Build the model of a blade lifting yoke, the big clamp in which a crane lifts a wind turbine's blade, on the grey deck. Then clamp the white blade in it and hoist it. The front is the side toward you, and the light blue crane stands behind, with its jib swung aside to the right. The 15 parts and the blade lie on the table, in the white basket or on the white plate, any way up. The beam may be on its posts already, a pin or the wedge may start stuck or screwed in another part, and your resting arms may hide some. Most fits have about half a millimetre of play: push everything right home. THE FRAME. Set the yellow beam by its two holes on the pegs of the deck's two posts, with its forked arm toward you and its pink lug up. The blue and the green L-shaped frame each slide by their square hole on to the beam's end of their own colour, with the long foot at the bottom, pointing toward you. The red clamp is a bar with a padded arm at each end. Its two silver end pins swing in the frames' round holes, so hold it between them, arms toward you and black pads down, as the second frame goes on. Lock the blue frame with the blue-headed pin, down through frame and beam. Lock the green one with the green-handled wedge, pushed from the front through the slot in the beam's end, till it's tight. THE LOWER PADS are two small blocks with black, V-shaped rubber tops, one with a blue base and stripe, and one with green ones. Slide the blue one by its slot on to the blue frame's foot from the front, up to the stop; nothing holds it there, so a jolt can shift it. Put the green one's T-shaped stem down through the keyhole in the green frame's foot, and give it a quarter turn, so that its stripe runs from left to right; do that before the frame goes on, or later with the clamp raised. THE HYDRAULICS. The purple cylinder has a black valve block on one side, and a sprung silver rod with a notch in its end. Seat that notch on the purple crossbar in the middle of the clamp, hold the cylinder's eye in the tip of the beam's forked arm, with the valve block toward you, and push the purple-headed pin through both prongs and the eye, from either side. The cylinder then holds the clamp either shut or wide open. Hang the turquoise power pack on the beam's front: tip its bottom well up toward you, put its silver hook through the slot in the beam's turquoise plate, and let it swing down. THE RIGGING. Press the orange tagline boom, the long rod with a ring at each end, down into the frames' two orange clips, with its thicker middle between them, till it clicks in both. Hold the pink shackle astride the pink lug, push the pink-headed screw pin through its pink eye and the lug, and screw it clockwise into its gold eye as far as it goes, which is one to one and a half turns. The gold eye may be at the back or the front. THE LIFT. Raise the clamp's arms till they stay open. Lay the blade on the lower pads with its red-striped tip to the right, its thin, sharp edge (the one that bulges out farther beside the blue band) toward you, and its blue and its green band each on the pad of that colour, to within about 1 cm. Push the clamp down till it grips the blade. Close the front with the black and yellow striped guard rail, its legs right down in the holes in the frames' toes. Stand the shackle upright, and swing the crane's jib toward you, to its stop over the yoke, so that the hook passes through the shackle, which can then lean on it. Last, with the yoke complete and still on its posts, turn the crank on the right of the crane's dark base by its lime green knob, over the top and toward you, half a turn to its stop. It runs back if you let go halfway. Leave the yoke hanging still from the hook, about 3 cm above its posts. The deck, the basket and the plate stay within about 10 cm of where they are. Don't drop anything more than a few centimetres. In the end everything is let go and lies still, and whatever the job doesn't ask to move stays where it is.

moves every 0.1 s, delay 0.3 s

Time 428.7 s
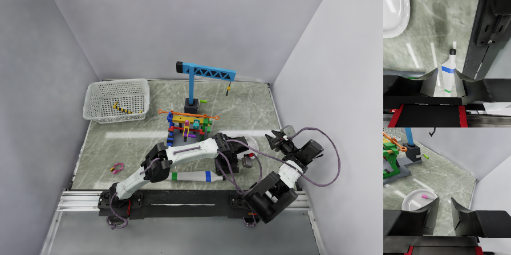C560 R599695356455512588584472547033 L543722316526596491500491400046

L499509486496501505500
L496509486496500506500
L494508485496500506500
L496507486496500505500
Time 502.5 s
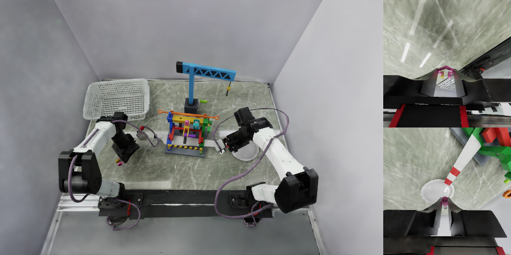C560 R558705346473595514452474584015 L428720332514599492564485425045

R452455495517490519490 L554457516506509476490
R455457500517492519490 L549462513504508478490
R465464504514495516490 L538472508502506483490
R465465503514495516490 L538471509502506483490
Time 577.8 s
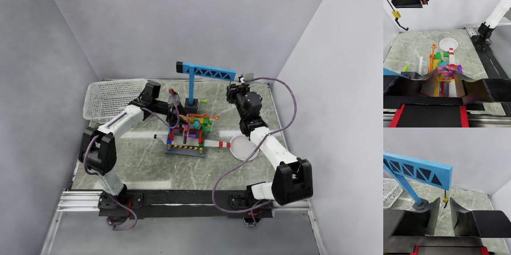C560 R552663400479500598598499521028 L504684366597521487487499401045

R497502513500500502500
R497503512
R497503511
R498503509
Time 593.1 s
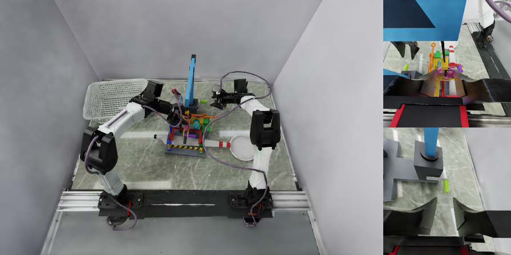C560 R535715418415543531517466593045 L505684366595528487487499401045

R498503501499497498500
R498502500499498498500
R498502500499498498500
R498502500499498498500
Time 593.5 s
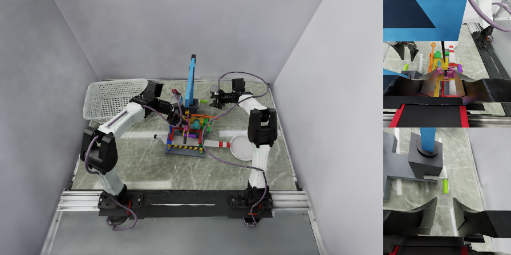C560 R533719420415545529513466593045 L505684366595528487487499401045

hold
R499498498
R500497497
R500495497
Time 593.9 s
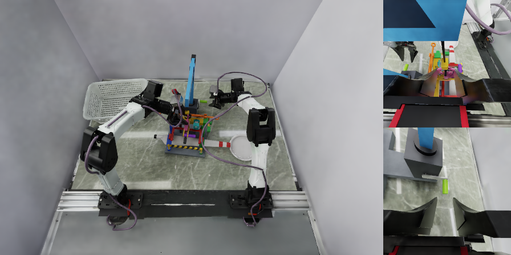C560 R533721422415546528511465593045 L505684366595528487487499401045

R500496497
R500496497
R500496498
R501496498
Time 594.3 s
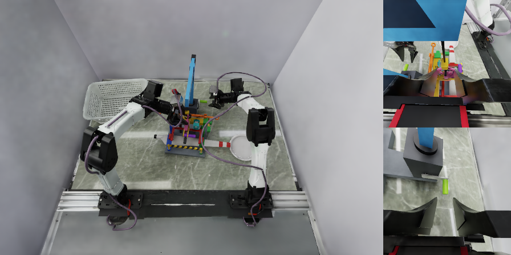C560 R533721422415546527511465593045 L505684366595528487487499401045

R501497499
R501498499
R501497501
R501497501
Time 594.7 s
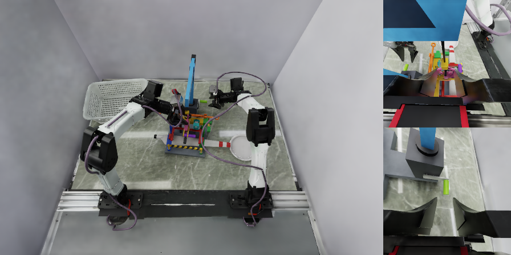C560 R532721421415547526510466594045 L505684366595528487487499401045

R501497501
R501497501
R501497501
R501497501
R501497501
R501497501
R500497501
R500497501
R500497501
R500497501
R500497501
R500497501
R500497501
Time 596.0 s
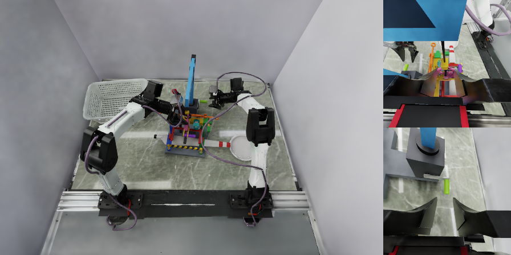C560 R533721421416547526510467594045 L505684366595528487487499401045

R500497501 L500500502500499500528
R500497501 L500500503500499500528
R500497501 L499500503500499500527
R500497501 L499501505
R500497501 L499501506503499500500
R500497500 L499502507503499500500
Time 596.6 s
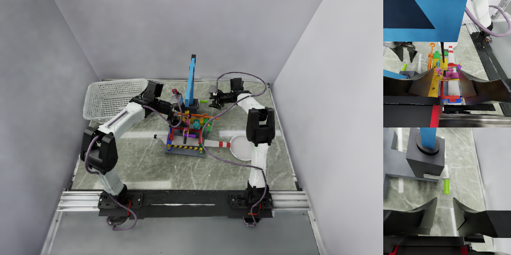C560 R533721421416547526510467594045 L505684365595527486487497401070

R500498500 L493502507503499501500
L488502506
L481500506
R500502500 L477499507
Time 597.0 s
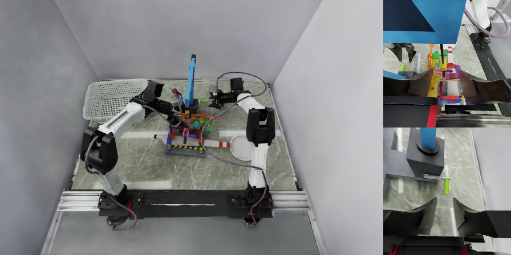C560 R533720421416547526510467594045 L505683364595527486486496401072

R500502499 L474495511503497500500
R500502499 L476494512504497499500
R500502499 L480496509504495499500
R500502499 L482494507505493498500
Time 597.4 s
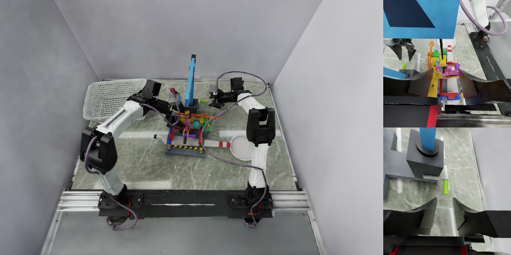C560 R533720421416547526510466593045 L502682365595528486486496401072

R500502499 L482493503506489497500
R500502499 L481491500507486496500
R500502499 L478490498507481495500
R500502499 L476489500508477495500
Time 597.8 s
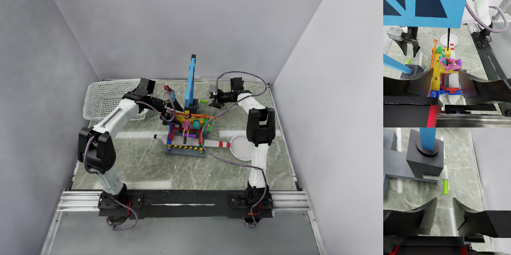C560 R533720421416547526510466593045 L497682367596527490491497401072

R500502499 L472493499507473495494
R500502499 L470494498506470495494
R495504502 L468496498505469495494
R490506505 L468496498505469495500
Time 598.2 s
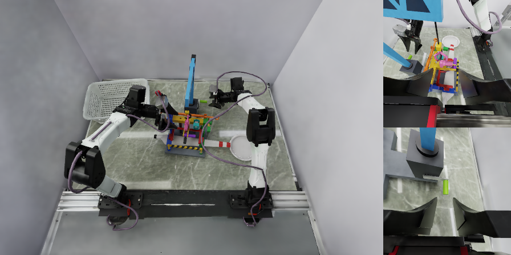C560 R533720421416547526510466593045 L491680361597523502503497400071

R490506505 L475497505505475497500
R484510508 L477499506504476497500
R482514509 L478501507503477497500
R483517510499501500500 L477506506502479498500
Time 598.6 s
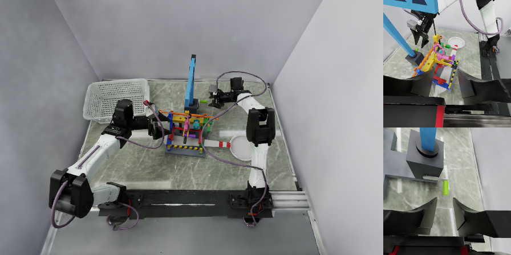C560 R532719421416547526510465593045 L484679354595518524524498403065

R486521508 L478502505503480498500
R490524506496501500500 L480500508504482498500
R493522506496501500500 L482504507504483499500
R495520506497501500500 L483505508503485499500
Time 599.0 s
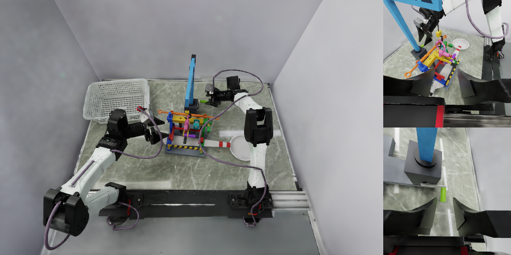C560 R527718423415546527509462592045 L480679351592515536537497407065

R496518505497501500489 L484504509503485499495
R497518504497501500489 L485503508503486499495
R497518504496501500491 L486504509503487500500
R498518503496501500500 L487504508504488500500
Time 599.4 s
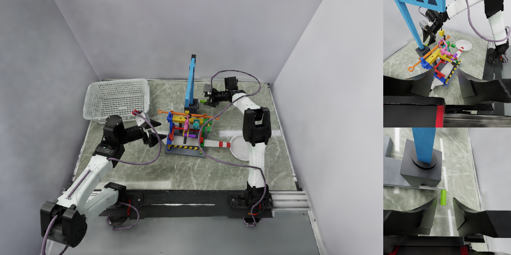C560 R525719423415546527509462592044 L477678349589513544545497411064

R498518503496501500500 L488505508503489500500
R498517501496500499500 L489508508502490500500
R499511500 L491506509502491500500
R499503500 L492507510502492500500
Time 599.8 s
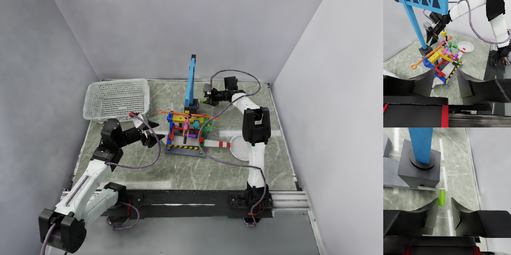C560 R525720424415545527509462592035 L475677348586512549550498413060

R500498499 L492507511502492501500
R501498498 L492507511502492501500
R501498499 L492505511502492501500
R501498499 L493504509502494500500
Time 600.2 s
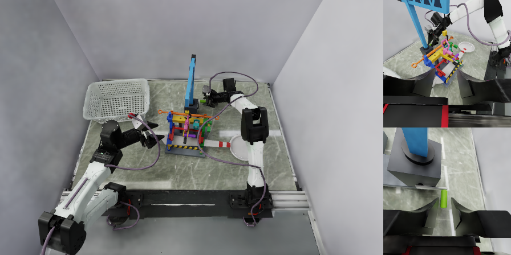C560 R524724425415547526509465593034 L475677347585511551551497414060

R500498499 L495500507503496500500
R500498500 L497498505503497500500
L498497503
L499498502
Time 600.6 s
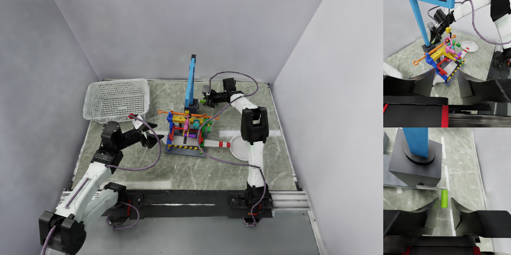C560 R524724424415547525509466594034 L473680349583512554555498417060

R500498500
hold
hold
hold
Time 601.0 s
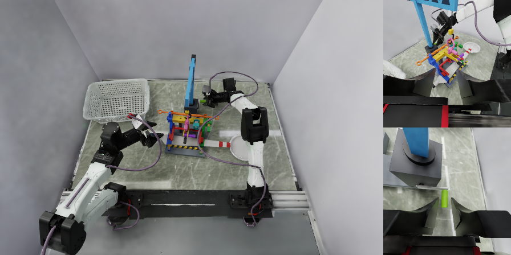C560 R524724424415547525509466594034 L473679350582511557557500418060

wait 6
R500499500501500500466
R500499500500500500466
R500499500500500500478
R501498501501501500483
R500498501501501500483
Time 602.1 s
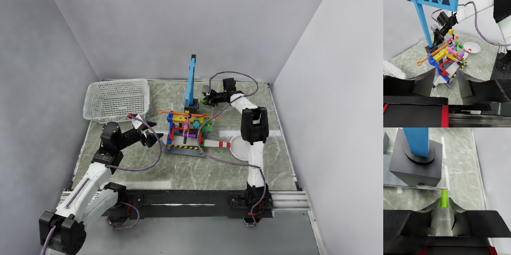C560 R524724424415547525509466594020 L473679350582510557557500418060

R500499501501501500483
hold
hold
hold
hold
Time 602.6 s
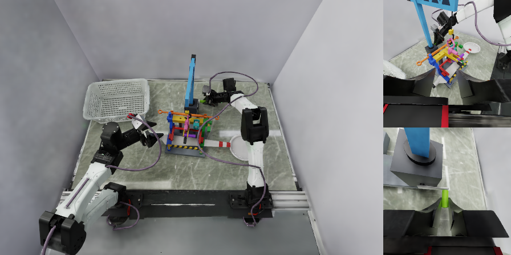C560 R524724424415547525509466594017 L473679350582510557557500418060

hold
hold
hold
hold
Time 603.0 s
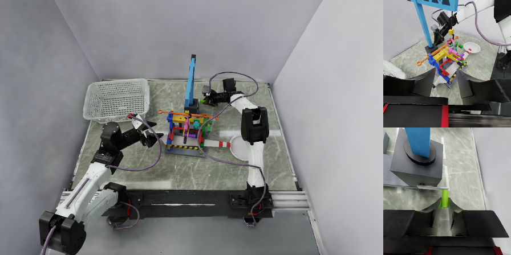C560 R524724424415547525509465593017 L473679350582510557557500418060

hold
R501498498497500500490
R501496496495500500490
R500492495493500500490
R500487493490500500490
R500483492489500501490
R500482490488500501490
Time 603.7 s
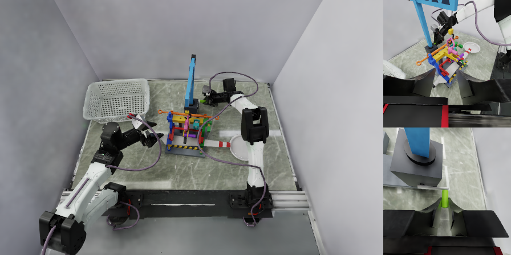C560 R524724424416547525509466594017 L473679350582511557557499418060

R500484489488500502490
R499483487488499502490
R499484486488499503490
R499483484488499503490
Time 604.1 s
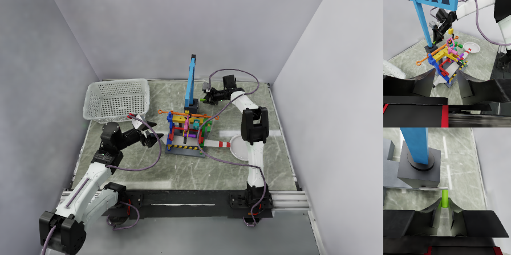C560 R524720423416549523510471595018 L473679350582511557557499418060

R498484483488499503490
R498483481488499504490
R497482478487498504490
R496482476486498505490
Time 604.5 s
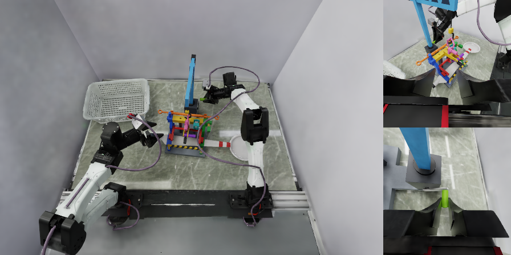C560 R524717422416551521510477597018 L473679350582511557557499418060

R495481473485498505490
R495482471485498506490
R494483469484498506490
R493486467483497506490
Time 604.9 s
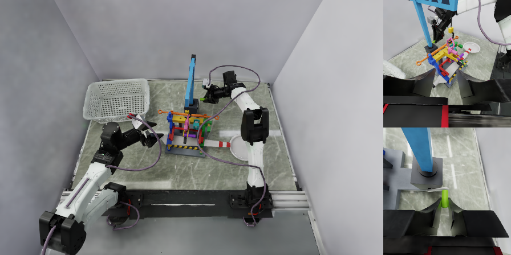C560 R524715421416551519510480597018 L473679350582511557557499418060

R494490466482497506490
R494493465481498506490
R494495464481498506490
R494497462480498505490
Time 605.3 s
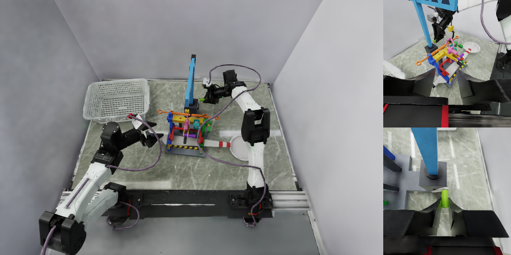C560 R523713417416552517511485598017 L473679350582511557557499418060

R494499462479498505490
R494502461478498505490
R494504457476498505490
R495506454475499505490
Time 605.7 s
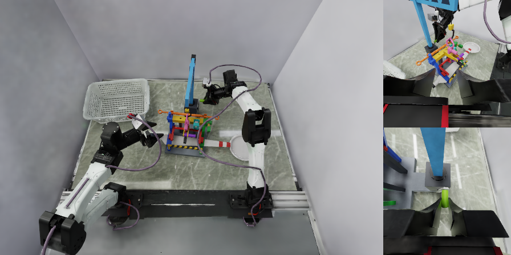C560 R523711415416552515511488599017 L473679350582511557557499418060

R495510453473499505490
R495513453472499505490
R495517455471499505490
R495521454470499505490
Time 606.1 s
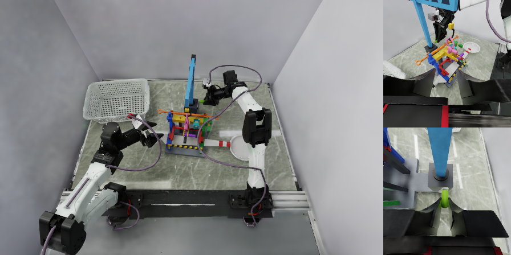C560 R523711412416552515511490599017 L473679350582511557557499418060

R496525453469499505490
R496529452468499505490
R496533453467499505490
R496538454466499505490
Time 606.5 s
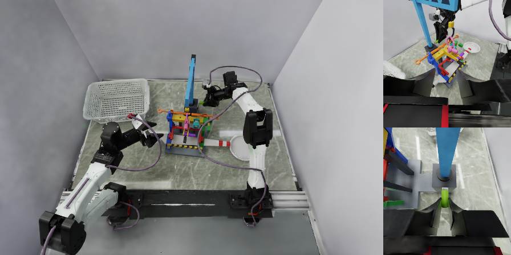C560 R523711410415552513511493599018 L473679350582511557557499418060

R496542455465498505490
R496545456464498505490
R496546456465498504490
R497548457464498504490
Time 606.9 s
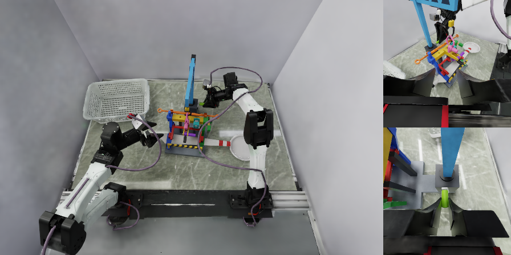C560 R522711408414550512512496599018 L473679350582511557557499418060

R497551458463498503490
R497554458462498503490
R497554458463498502490
R498557459464498501490
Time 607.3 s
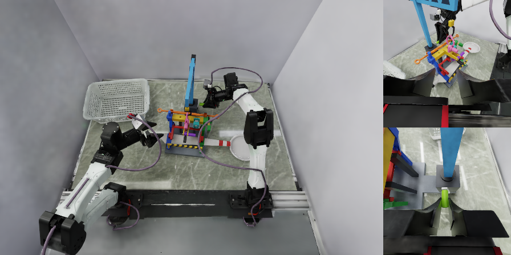C560 R522711408413548511512499599018 L473679350582511557557499418060

R498559459465498499490
R498559459465499498490
R498559459466499498490
R498559460467499497490
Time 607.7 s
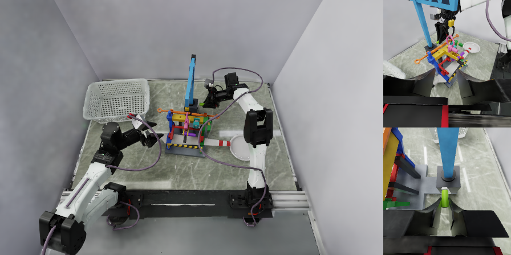C560 R522711408411545508511503599018 L473679350582511557557499418060

R498559460467499497490
R498559460467499497490
R498559460467499497490
R498559460467499497490
R498559460467499497490
R498559460467499497490
R498559460467499497490
R498559460467499497490
R498559460467499497490
R498559460467499497490
R498559460467499497490
R498559460467498497490
R498559460467498497490
R498559460467499497490
R498559460468499497490
R498559460468499497490
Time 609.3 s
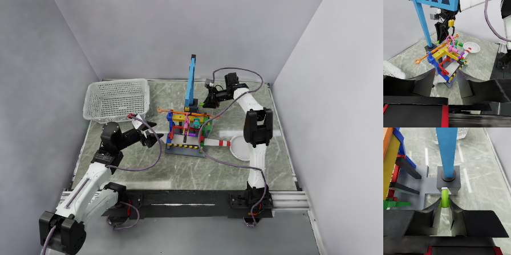C560 R522711408411544508511505599018 L473679350582511557557499418060

R498559460468499497490
R498559460468498497490
R500500500500500500490
hold
R499502499
R500504495497500500490
R499504493495499500490
R499504492494499501490
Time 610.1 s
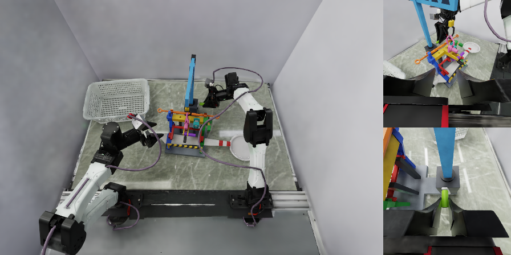C560 R522711408411544508511504599018 L473679350582511557557499418060

R499505491494499501490
R499504491494499501490
R498506484491498499490
R498508479488498498490
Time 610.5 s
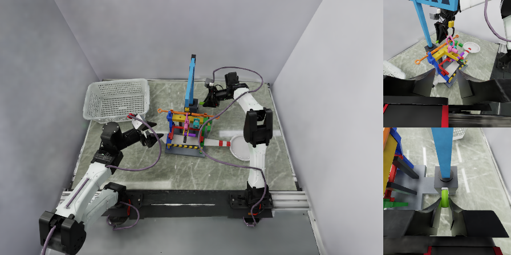C560 R523711409411545510511502599018 L473679350582511557557499418060

R496509472485497497490
R495511466482497496490
R494511464480496496490
R492512462480496495490
R493513465481497496490
R494513467482497497490
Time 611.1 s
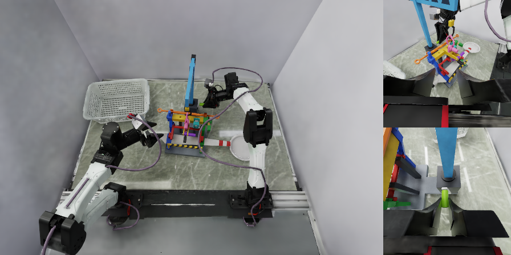C560 R522711407412546507511506599018 L473679350582511557557499418060

R495514468483498498490
R495516467482498498490
R496517467482498498490
R497519465481499498490
